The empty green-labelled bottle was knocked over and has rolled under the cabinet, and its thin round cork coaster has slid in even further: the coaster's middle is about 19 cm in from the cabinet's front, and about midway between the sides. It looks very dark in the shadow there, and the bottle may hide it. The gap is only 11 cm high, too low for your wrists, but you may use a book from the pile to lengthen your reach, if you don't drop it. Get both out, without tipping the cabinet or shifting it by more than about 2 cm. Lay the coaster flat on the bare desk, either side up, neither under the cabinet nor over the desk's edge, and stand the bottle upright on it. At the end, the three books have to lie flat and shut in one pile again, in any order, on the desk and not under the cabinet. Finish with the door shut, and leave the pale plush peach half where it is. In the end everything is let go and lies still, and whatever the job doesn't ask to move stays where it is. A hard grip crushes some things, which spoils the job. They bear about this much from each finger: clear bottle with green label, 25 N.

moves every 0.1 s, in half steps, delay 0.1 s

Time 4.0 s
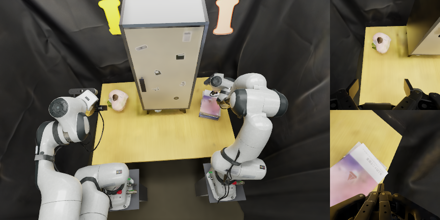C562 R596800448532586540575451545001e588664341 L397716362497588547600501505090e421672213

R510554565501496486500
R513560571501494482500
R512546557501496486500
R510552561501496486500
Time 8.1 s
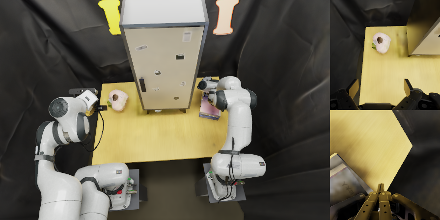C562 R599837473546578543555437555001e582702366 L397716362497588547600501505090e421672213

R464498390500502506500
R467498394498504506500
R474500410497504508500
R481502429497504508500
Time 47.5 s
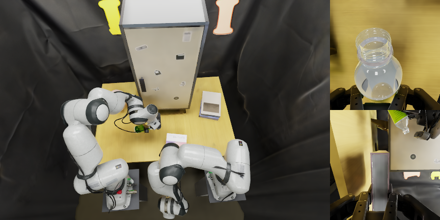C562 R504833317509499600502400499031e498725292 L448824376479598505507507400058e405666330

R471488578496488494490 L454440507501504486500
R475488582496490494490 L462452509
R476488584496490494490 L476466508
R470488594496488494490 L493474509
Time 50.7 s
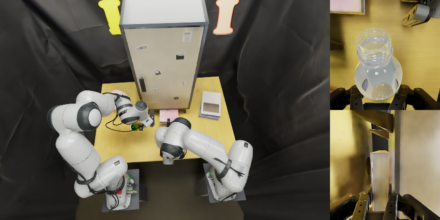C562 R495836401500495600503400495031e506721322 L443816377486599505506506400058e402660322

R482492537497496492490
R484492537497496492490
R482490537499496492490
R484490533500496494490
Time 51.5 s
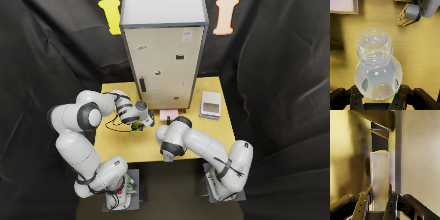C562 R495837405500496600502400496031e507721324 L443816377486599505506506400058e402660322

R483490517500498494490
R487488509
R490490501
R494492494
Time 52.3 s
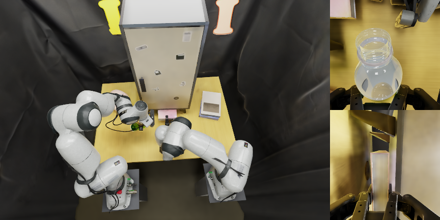C562 R492836407498496600500400495031e506721323 L443816377486599505506506400058e402660322

R510496501
R508496499
R508496497
R506498498
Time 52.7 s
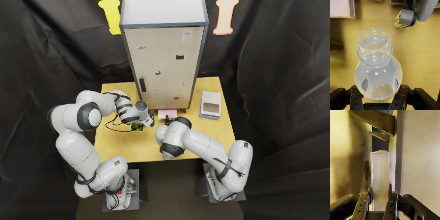C562 R492836408498496600500400496031e506720323 L443816377486599505506506400058e402660322

R506498498
R504500498
hold
hold
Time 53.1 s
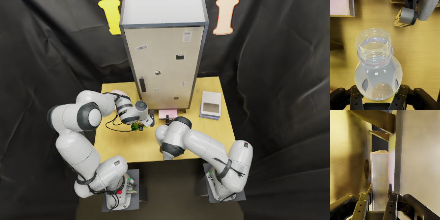C562 R493835407499496600499400496031e506720323 L443816377486599505506506400058e402660322

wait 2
R498512526492500501490
R498522556484500501490
R496520556484500501490
R491520577484498499490
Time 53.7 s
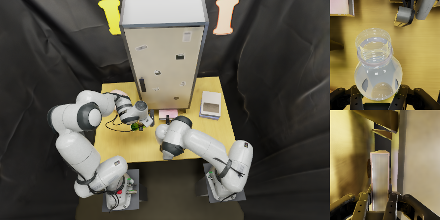C562 R494838410500502600501400502031e508718325 L442816377486599505506506400058e402660322

R488522589484496497490
R484522585486494497490
R483518579490494497490
R481514569494494498490
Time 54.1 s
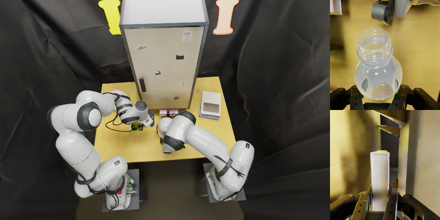C562 R495840423502511599501401511031e511716331 L442816377486599505506506400058e402660322

R478512562496492498490
R477510544498492498490
R478508530500492496490
R479514519492492497490
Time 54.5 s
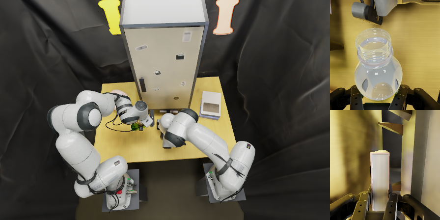C562 R495841428502513599501401513031e513716334 L442816377486599505506506400058e402660322

R479520515482490495490
R481516515484490497490
R483514515486492497490
R488510499490492497490
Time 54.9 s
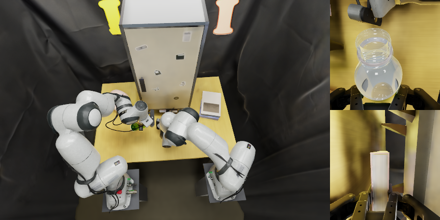C562 R494841428501518598501402518031e514715334 L442816377486599505506506400058e402660322

R489508485490492497490
R490506469490492497490
R491504455490492497490
R490504439490492497490
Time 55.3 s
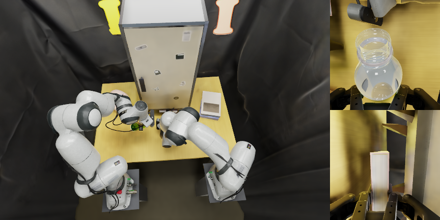C562 R494841426501520598501402520031e514712334 L442816377486599505506506400058e402660322

R491504426490492497490
R493504420492494499490
R494504418492496499490
R498504416494496500490
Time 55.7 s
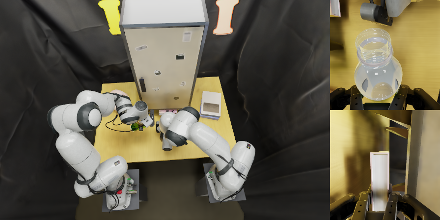C562 R493840416500524597499403524031e513707331 L442816377486599505506506400058e402660322

R500504418494496500490
R500504440
R499504462
R499504482508498503490
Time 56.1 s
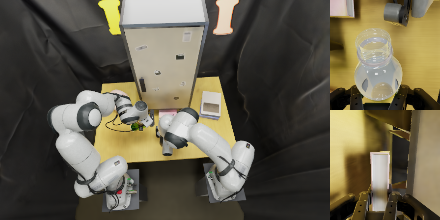C562 R493840408499526597498403526031e512705329 L442816377486599505506506400058e402660322

R499504492518500503490
R498504496528500504490
R496506498534498504490
R488514529528496504490
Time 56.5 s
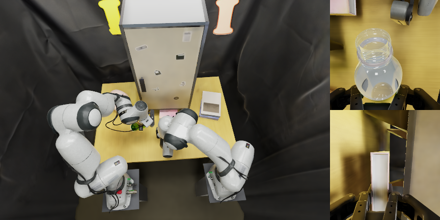C562 R495838407500518598498402518031e511707327 L442816377486599505506506400058e402660322

R482520561518496503490
R482520587510498503490
R483514607508498503490
R484518615
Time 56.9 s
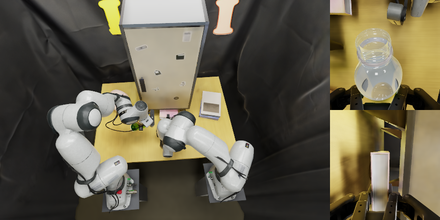C562 R494838416501512599500401512031e511712329 L442816377486599505506506400058e402660322

R482522612502494500490
R481524579502494498490
R481526549502492498490
R478530524492492497490
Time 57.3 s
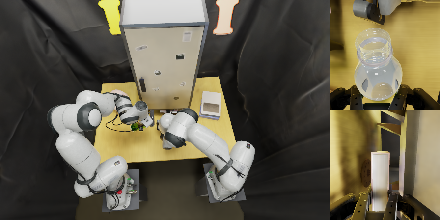C562 R495838427503513599502401513031e513713333 L442816377486599505506506400058e402660322

R475534512480490495490
R477530512482490495490
R481514515490490497490
R485498491486492499490
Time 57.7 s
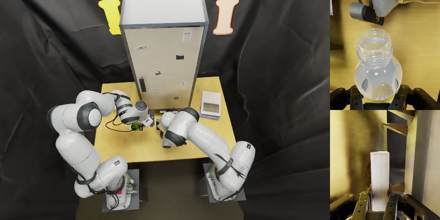C562 R494841427502520598501402520031e514711334 L442816377486599505506506400058e402660322

R487492463480492497490
R490480441474492498490
R493472420470492498490
R493466404466492496490
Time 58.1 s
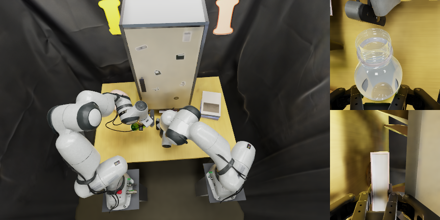C562 R493838422501527596501404527031e515704333 L442816377486599505506506400058e402660322

R495462396466492496490
R498470414472494496490
R500470414474494496490
R502470416474496496490
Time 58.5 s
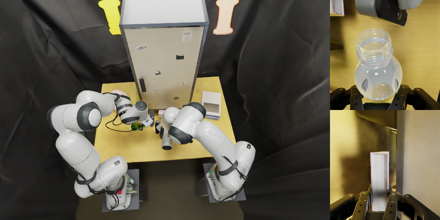C562 R493832409499541591500409541031e519691330 L442816377486599505506506400058e402660322

R501476430478496496490
R501478424480498497490
R498478416482498497490
R497484424484498497490
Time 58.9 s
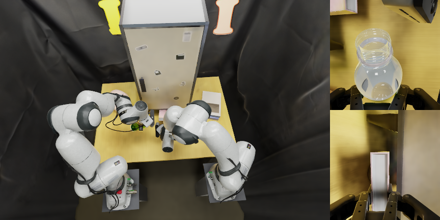C562 R494828399500550587500413550031e523682326 L442816377486599505506506400058e402660322

R494490416490496497490e515466481
R494496412494496498490e504476478
R494500410
R493502404
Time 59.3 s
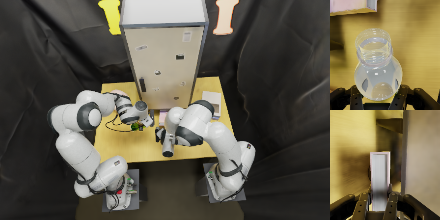C562 R495826385500553585499415553031e524677322 L442816377486599505506506400058e402660322

R493504398
R491504400
R491504398
R491504396500498502490
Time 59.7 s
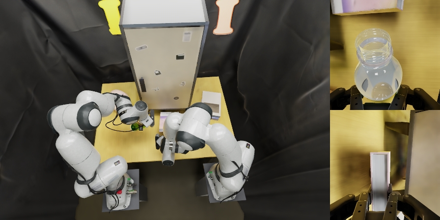C562 R496826371500553585497415553031e523675317 L443816377486599505506506400058e402660322

R489504401
R489504399
R487504399
R487504403
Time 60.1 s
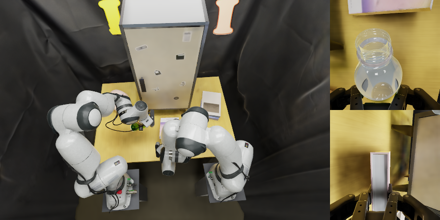C562 R496826359501552585497415552031e521675312 L443816377486599505506506400058e402660322

R485504431
R485504459500498506490
R488504475515498507490
R491502479528500506490
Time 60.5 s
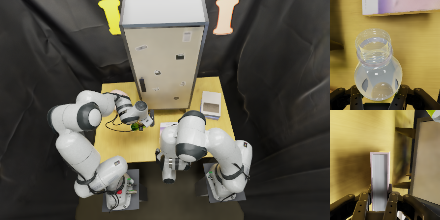C562 R497826351500550587497413550031e518677307 L443816377486599505506506400058e402660322

R492504474540500505490
R488510469549498507490
R486518469551500507490
R488524475551502507490
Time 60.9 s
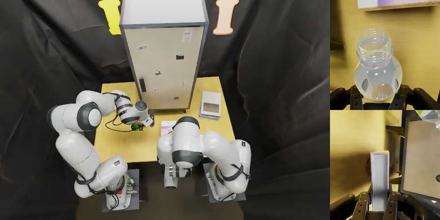C562 R500823348500533594497406533031e512683302 L443816377486599505506506400058e402660322

R501530490548512505490
R516534505544518503490
R532538524536528502490
R536536536526530502490
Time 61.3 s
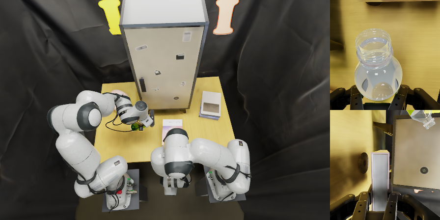C562 R503825346507513599498401513031e504696296 L443816377486599505506506400058e402660322

R535532540520530503490
R520524531514520503490
R518518525512518503490
R517516521512516503490
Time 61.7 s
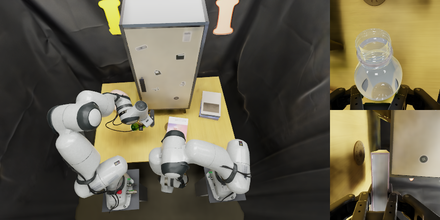C562 R508828351519508598499400508031e502704298 L443816377486599505506506400058e402660322

R519516519512516503490
R517516517512514501490
R515518517512512501490
R515518515510512501490
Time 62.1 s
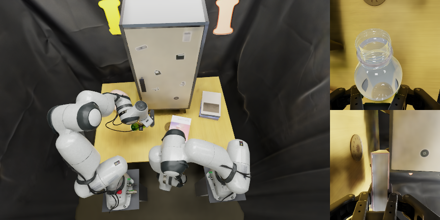C562 R511828353525506597500400506031e502705299 L443816377486599505506506400058e402660322

R515518515510512501490
R515518515510510501490
R509516513510508501490
R505514510510504499490
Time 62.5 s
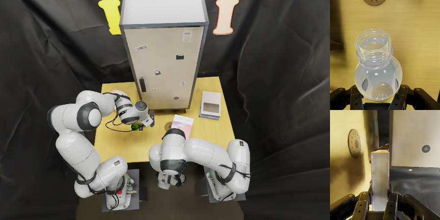C562 R513829354530505595500400505031e502707301 L443816377486599505506506400058e402660322

R503512508510502499490
R500512506510502499490
R500512504508502501490
R498512504508502501490
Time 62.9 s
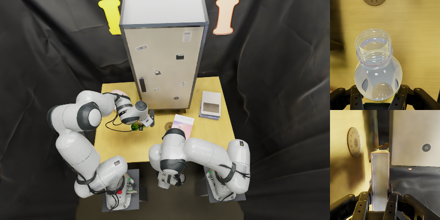C562 R514829355530504595500400504031e501708301 L443816377486599505506506400058e402660322

R500512504508502501490
R500510502
R502506502
hold
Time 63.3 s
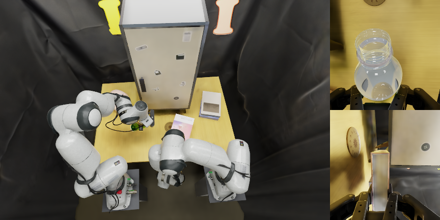C562 R514831355531501595500400501031e501712301 L443816377486599505506506400058e402660322

R498496500
R498492498
R498492498
R498492498
R498492498
R498492498
R498492500
R498494500
R500494500
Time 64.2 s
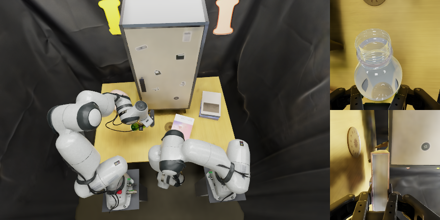C562 R513831355531500595500400500031e500712301 L443816377486599505506506400058e402660322

R502494502
R504496502
R504498502
hold
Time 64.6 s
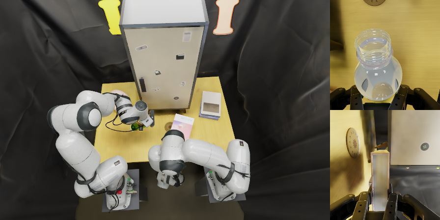C562 R513830355531500595500400500031e501712301 L443816377486599505506506400058e402660322

hold
hold
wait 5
R528496502496504500490 L510504505501500490500
R556488504496510500490 L521508511503498482500
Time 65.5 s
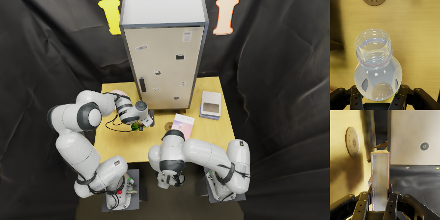C562 R515830355532501595500400501031e501711302 L444816378488599506506507400058e402660322

R584480504496516500490 L527512514502498474500
R575480505496516502490 L519514511501498478500
R581480507496518504490 L521520513498498474500
R583480510496518504490 L527524514498498472500
